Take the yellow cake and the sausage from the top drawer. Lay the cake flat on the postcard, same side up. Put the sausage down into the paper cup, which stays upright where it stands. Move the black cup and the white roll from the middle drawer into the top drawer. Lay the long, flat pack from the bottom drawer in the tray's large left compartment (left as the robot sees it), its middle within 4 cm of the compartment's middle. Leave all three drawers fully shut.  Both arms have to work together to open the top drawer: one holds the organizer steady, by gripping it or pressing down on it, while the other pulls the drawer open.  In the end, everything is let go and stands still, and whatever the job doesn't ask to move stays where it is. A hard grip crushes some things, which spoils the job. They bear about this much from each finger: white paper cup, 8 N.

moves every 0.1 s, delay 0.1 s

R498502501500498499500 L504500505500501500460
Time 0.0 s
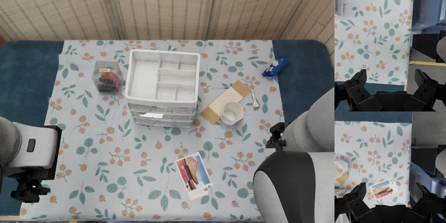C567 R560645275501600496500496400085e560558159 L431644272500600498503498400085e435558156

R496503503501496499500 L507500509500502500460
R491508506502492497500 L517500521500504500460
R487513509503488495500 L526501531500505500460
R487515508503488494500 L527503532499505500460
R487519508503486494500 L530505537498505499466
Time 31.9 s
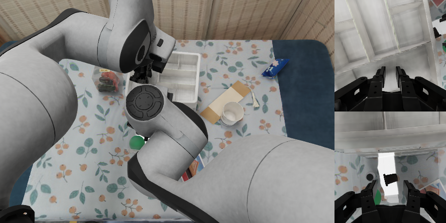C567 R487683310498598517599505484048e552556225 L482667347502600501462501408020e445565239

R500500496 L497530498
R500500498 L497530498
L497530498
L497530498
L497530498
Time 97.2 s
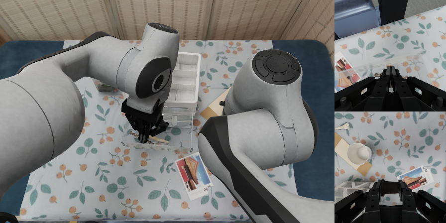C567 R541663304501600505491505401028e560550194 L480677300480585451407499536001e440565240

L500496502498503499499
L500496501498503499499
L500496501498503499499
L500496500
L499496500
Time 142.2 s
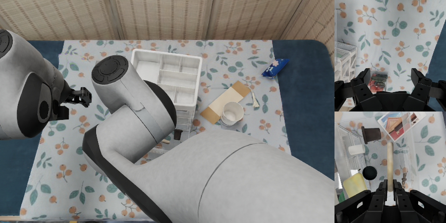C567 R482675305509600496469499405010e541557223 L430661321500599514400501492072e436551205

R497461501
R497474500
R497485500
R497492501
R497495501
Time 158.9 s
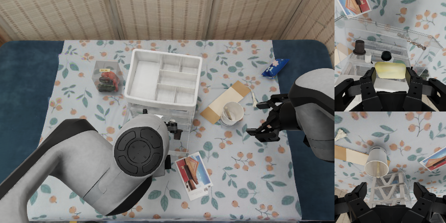C567 R562674316449582526455500411083e565552210 L488662305497591542400500493052e446551188

L533496480489501499490
L533497479488500499490
L528498482489500499490
L532498481489500500490
L535498478488501500490
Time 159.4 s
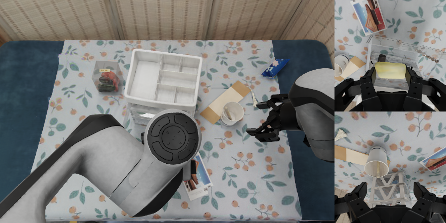C567 R562674316449582526455500411083e565552210 L501660297499596529400501493052e445551190

L530499481490500500490
L532501477491500499490
L533503473492500500490
L526503476494499500490
L527505472496498500490
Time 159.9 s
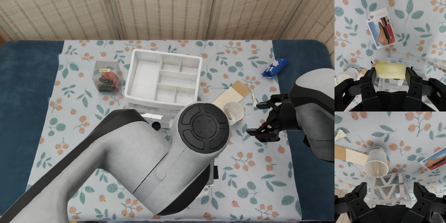C567 R562674316449582526455500411083e565552210 L512660290500598518400501495052e446551193

L527506468497498500490
L522506472498498500490
L521510469
L520515469501497500490
L517524472503497501490
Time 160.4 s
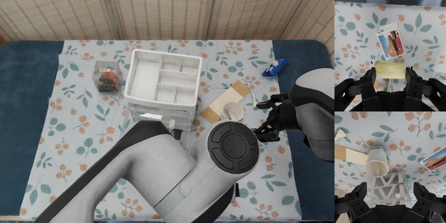C567 R562674316449582526455500411083e565552210 L522663280500599514400501496052e447551194

L514532475506497501490
L507541486509498501490
L501548493511499500490
L498552499512499500490
L497554501511499499490
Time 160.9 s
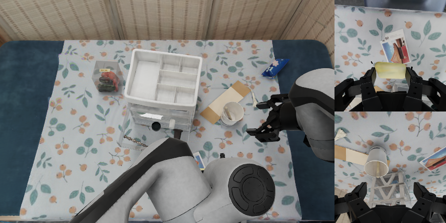C567 R562674316449582526455500411083e565552210 L526674274498598521400499494052e449552199

L498540501508499498490
L500538500507499497490
L501534501507499497490
L501531501507499498490
L501529500505499498490
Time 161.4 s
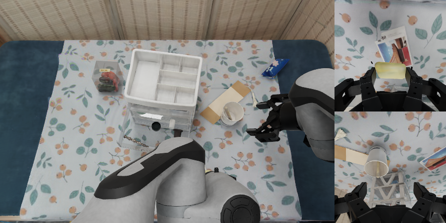C567 R562674316449582526455500411083e565552210 L525689275497595532400498494052e451554212

L503525500505499498490
L505521500505500497490
L506518500504500497490
L506513500503500498490
L506511500503500498490
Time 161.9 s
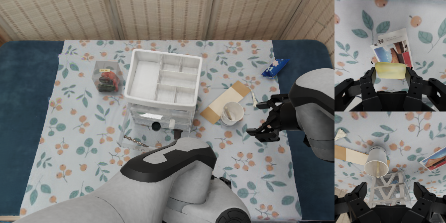C567 R562674316449582526455500411083e565552210 L524698275496593537400499494052e453557221

L505510501504500498490
L504510501504500498490
L503510501504500499490
L503508501503499499490
L503505501
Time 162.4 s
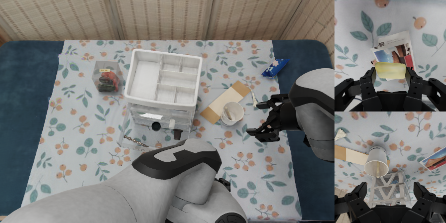C567 R562674316449582526455500411083e565552210 L524701275497592539400500494052e454559225

L503502501
L503501502
L503500502
L502500501
hold
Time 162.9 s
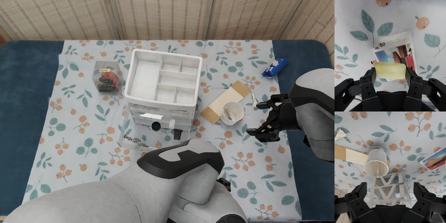C567 R562674316449582526455500411083e565552210 L525702275498592540400500493052e455560226

hold
hold
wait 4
L500502499
L500505499
L500512499
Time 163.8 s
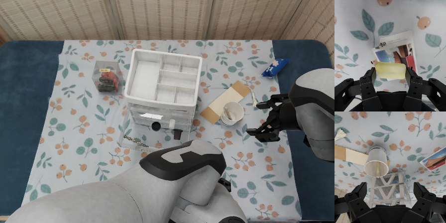C567 R562674316449582526455500411083e565552210 L525702275498591541400501493052e455560226

L500516500
L501515500
L502515500
L502514500
L502512500
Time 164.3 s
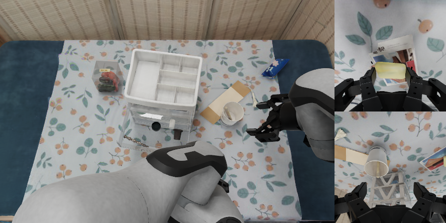C567 R562674316449582526455500411083e565552210 L524707275498591541400500493052e456562230

L502509500
L502508500
L502508500
L502507500
L502506500
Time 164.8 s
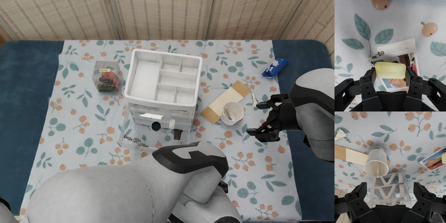C567 R562674316449582526455500411083e565552210 L525711275498591541400500493052e458564233

L502506500
L502504500
L502502500
L501501500500500500518
L501501500500500500518
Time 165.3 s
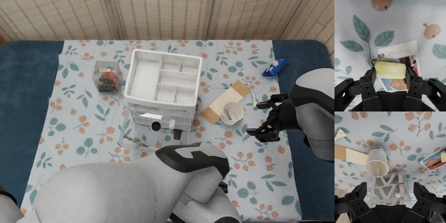C567 R562674316449582526455500411083e565552210 L525712275497591541400500493052e458565234

L501501500500500500518
L501501499500500500512
hold
hold
hold
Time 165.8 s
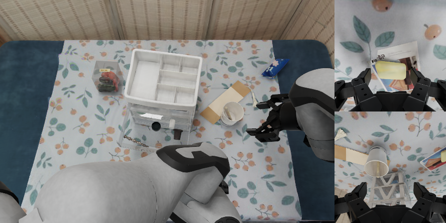C567 R562674316449582526455500411083e565552210 L525713275497591541400500493070e458565234

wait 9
L500492500
L500484500
L500471500499499500500
L499459499497497499500
L497448497494494499500
L493442496492492498500
L489450495493493498500
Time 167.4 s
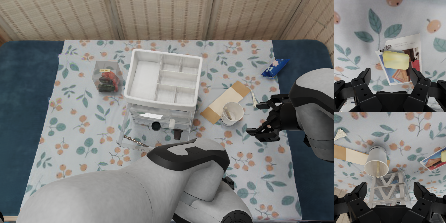C567 R562674316449582526455500411083e565552210 L528704276496593537401501487070e456562229

R499501499 L487451495493493498500
L486452493491492498500
L486450492490490498500
R499501499499499500500 L486461494493493499500
R497501497499497499500 L485459496494492500500
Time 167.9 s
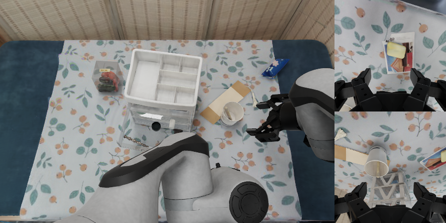C567 R562674316449582526455500411083e565552210 L528686275496597525403503474070e452555214

R496501495500495497500 L485459495493491500500
R495501494500493496500 L486454495491489499500
R494501495500494497500 L489463498494493499500
R490501491501490495500 L488463506494492499460
R487502487501487493500 L484464514493489498460
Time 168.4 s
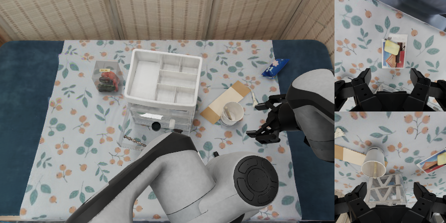C567 R561675314450584522460501408083e565551209 L526672274495599516408502462068e450552200

R486501487501487493500 L485469515493489498460
R485501486501486492500 L482475525494489497463
R485501486502485492500 L480481530495488497472
R485501485502484491500 L478486534496488497481
R486502485502484491500 L477488538496487497490
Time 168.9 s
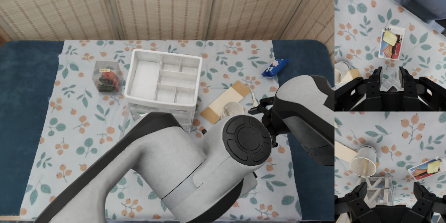C567 R557675309454588514477503403083e565551207 L520662282494599511415501448025e448551197

R486502486502485491500 L479491539496487497500
R486502486502485491500 L481493540495486497500
R490501490502489493500 L488497530496489497500
R490501490503488493500 L488497531496489497500
R490501490503488492500 L487497534497489497500
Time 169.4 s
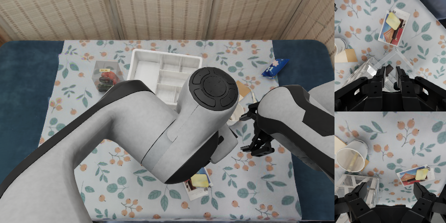C567 R553676304460592506496505400083e564551204 L510658296495600508424502435020e447551202

R488502489503486492500 L483494539497487498500
R489502492503489493500 L486495533498490498500
R489502492503489493500 L486495535498490499500
R489502491503488492500 L485495536497489498500
R488502489503486492500 L483494540497488498500
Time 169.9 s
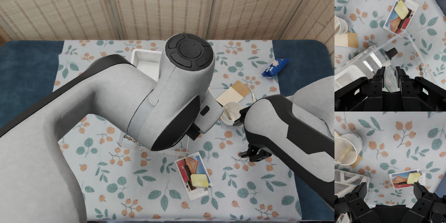C567 R550676299467594501511505401083e564550201 L504656308496600506434502425020e445552210

R490501492503489493500 L487496534498490498500
R489501492503489493500 L486496536498490498500
R489502492503488493500 L486495537498489498500
R487502490503486492500 L484493541497488498500
R489502492503489494500 L487494534498490498500
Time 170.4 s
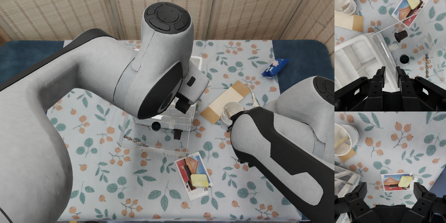C567 R547677295475597497528504404083e564550198 L496654320497600505446502416020e443554218

R488501492503489494500 L486494536498490498500
R488501491504488493500 L486494538498489498500
R487501490504486492500 L484493542498488498500
R488501492503489494500 L488494535498491498500
R486501491503488494500 L487495537498490498500
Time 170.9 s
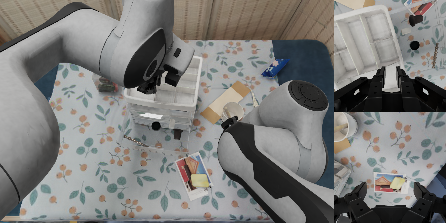C567 R544678291484598494543502410083e563550196 L489652333497600503459502409020e442557226

R486501489503486492500 L486497539498489498500
R486502489503486492500 L488497537498490498500
R483502486503483491500 L490503534498492497500
R481502484503481490500 L492510529498493497500
R479501481503478489500 L497519520499495498500
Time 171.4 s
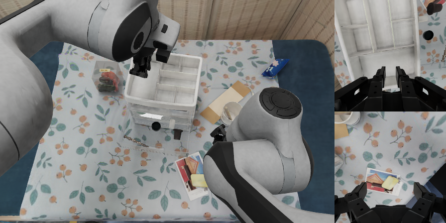C567 R540678286495600493560498420083e562550193 L482652344498600501471501404020e440562235

R477501480503477489500 L500525512499498498500
R477501479503477489500 L503526507
R478501478502477488500 L504525506
R474500482503477489500 L504522505
R470499487505478490500 L503520503e503503503
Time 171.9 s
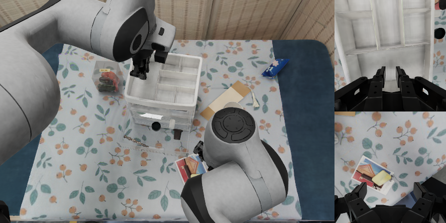C567 R533680279511599496580489441083e561550190 L481661347498600499474498403020e439566241

R462498495507479492500 L502517501e503501501
R455498502509480494500 L502516499
R464499505508486497500 L503510499
R460499510509487499500 L503509498
R457500514510486499500 L502514497
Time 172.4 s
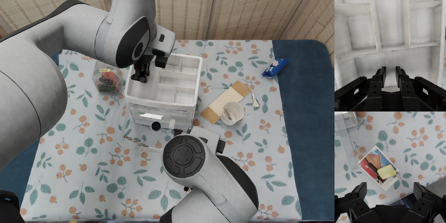C567 R521679276520598508591484462083e559550188 L481667348498600499474499403020e440567243

R460501514509488500500 L502515496
R453502515508487500500 L502518496
R449503516508486500500 L502522495
R456503514507489500500 L502523495
R459504513506491500500 L502524495
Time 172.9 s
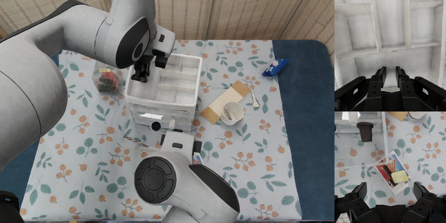C567 R510677279519596522596485478083e557550189 L481667348498600500474499403020e440567242

R462504512505492501500 L501526495
R467504517505494501500 L501526495
R471505522505496502500 L501526495
R478505524505498502500 L501526495
R484506524504499502500 L501526495
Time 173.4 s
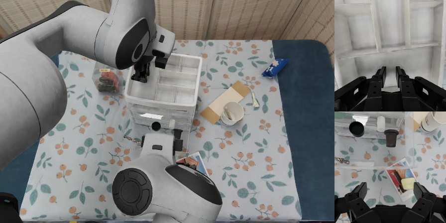C567 R501677283519593530598485486083e554550193 L481667348498600500474500403020e440567242

R489507528506499502500 L501526495
R492507532507499501500 L501526495
R493507537509499501500 L501526495
R493507541510499501500 L501526495
R493507543510499502500 L501526495
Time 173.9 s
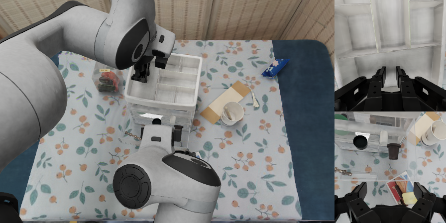C567 R502677293520590539598484487083e551550199 L481667348498600500474500403020e440567242

R493507544510499502500 L501526495
R493508545510499502500 L501526495
R492508543510499502500 L501526495
R490508533507500503500 L501526495
R489508530506500504500 L501526495
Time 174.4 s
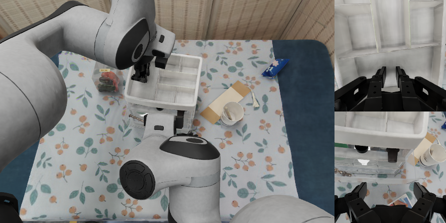C567 R505677307522582552598483486083e550552208 L481667348498600500474500403020e440567242

R489508527505499504500 L501526495
R489507523504499504500 L501526495
R489507521502499504500 L501526495
R489507519501499504500 L501526495
R489507517501499504500 L501526495
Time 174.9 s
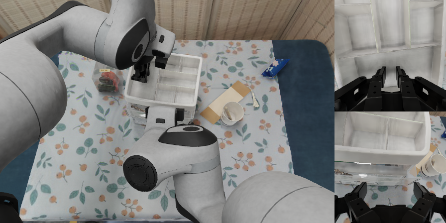C567 R506677315522579557598484485083e549553213 L481667348498600500474500403020e440567242

R488507515501499504500 L501526495
R488508514500500504500 L501526495
R488508514500500504500 L501526495
R489507513500500504500 L501526495
R489507512500499504500 L501526495
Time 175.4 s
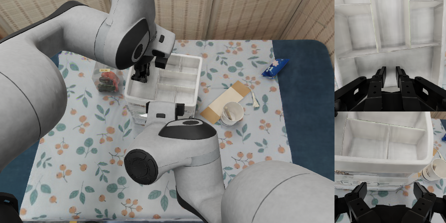C567 R506677318522578558598484485083e548553216 L481667348498600500474500403020e440567242

R489507511500499504500 L501526495
R489507509499499504500 L501526495
R488507507499499504500 L501526495
R488507506499499504500 L501526495
R488507505499499504500 L501526495
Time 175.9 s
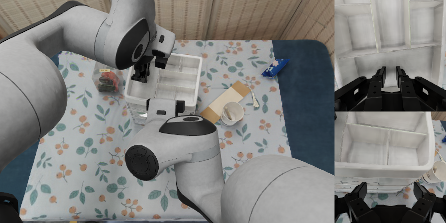C567 R506677320522578559598484485083e548554217 L481667348498600500474500403020e440567242

R488507504499499504500 L501526495
R488507504499499504500 L501526495
R490507504499500504500 L501526495
R493506503 L501526495
R496503502 L501526495
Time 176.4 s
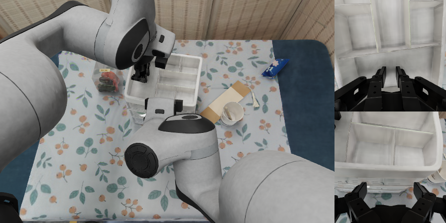C567 R504678321519579558598486486083e548554219 L481667348498600500474500403020e440567242

L501526494
L501526494
R501498501 L501526494
R501498501 L501526494
R501498501 L501526494
R501498501 L501526494
R501498501 L501526494
R498504488 L501526494
R496510476 L501526494
R498521473 L501526494
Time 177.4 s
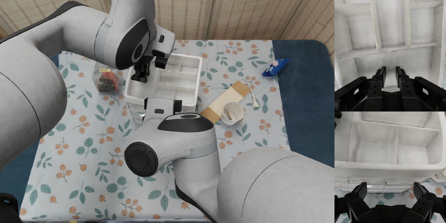C567 R503680321519579558598488485083e548555220 L481667348498600501474500403020e440567242

R500530470498499500500 L501526494
R505540475496499500500 L501526494
R509547481495500500500 L501526494
R511548487495500500500 L501526494
R511547491495500501500 L501526494
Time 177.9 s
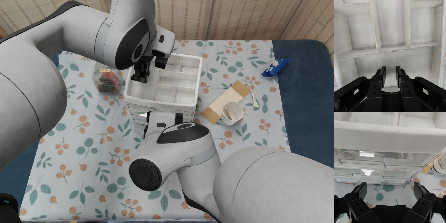C567 R504690315518580558598488486083e546557224 L481667348498600501474500403020e440567242

R509542494495500501500 L501526494
R506536496496500501500 L501526494
R503530498496500501500 L501526494
R501525498497500501500 L501526494
R500518498 L501526494
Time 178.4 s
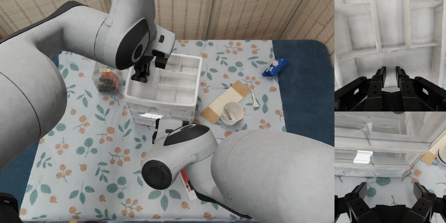C567 R508703314518583554598488486083e545561233 L481667348498600501474500403020e440567242

R500514497 L501526494
R500512497 L501526494
R500512496498499500500 L501526494
R501512496 L501526494
R501513496 L501526494
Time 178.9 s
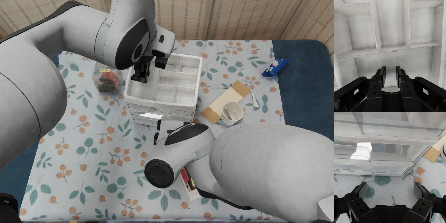C567 R509708314517583553598489486083e545564237 L481667348498600501474500403020e440567242

R501512496 L501526494
R500509496 L501526494
R499507496 L501526494
R498504497 L501526494
R498503497 L501526494
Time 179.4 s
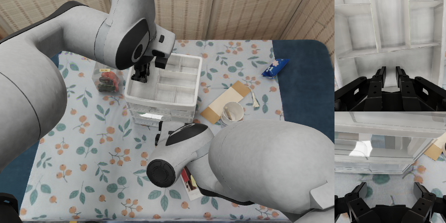C567 R509710314517584552598488486083e545565239 L481667348498600501474500403020e440567242

R498502496 L501526494
R499502496 L501526494
R499502496 L501526494
R499502496 L501526494
R499501497 L501526494
R500500497 L501526494
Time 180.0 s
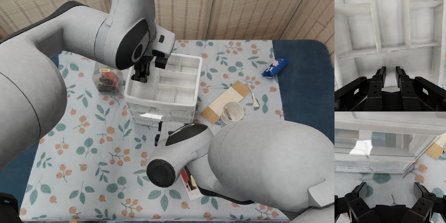C567 R509711314517584552598489486083e544565240 L481667348498600501474500403020e440567242

R500499498 L501526494
R500499498 L501526494
L501526494
L501526494
R501499499 L501526494
R502499499 L501526494
R502499500 L501526494
R501498500 L501526494
R501498500 L501526494
R501498500 L501526494
R501498500 L501526494
R501498500 L501526494
R501498500 L501526494
R501498500 L501526494
L501526494
L501526494
L501526494
